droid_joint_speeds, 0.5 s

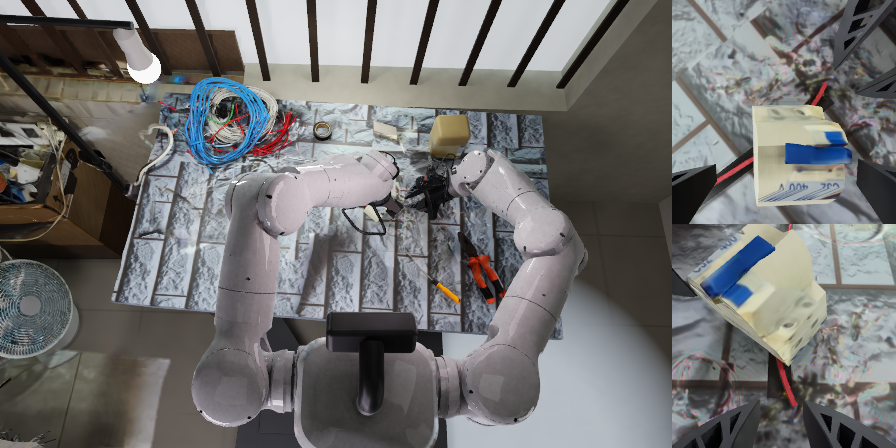R joints -5 -58 -46 -55 67 -15 50, 494 -149 43, 0 61 -79, 100 0 0, 24. L joints -18 -96 53 -75 -147 31 12, 477 -58 91, 20 -16 -97, -65 -76 -1, 89. Camera -23 48 1292, 34 1 -94, 3 -100 0

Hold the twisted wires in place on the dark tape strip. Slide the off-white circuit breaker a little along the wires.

[-0.12, -0.12, 0.03, 0.23, 0.03, -0.06, 0.09, 0.72, 0.09, -0.03, 0.02, 0.09, 0.03, -0.01, -0.02, 0.00]
